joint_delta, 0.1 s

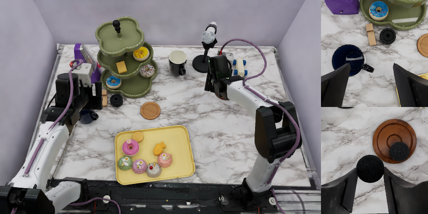R joints 17 104 73 -17 20 19, 450 -216 97, 69 -15 -70, -19 -98 2, 44. L joints -5 62 51 -22 1 0, 330 279 190, 82 -7 -57, -8 -100 0, 74. Camera -165 16 955, 51 0 -86, 1 -100 0

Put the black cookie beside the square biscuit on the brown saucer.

R444552516569394398456 L500500500500500500501
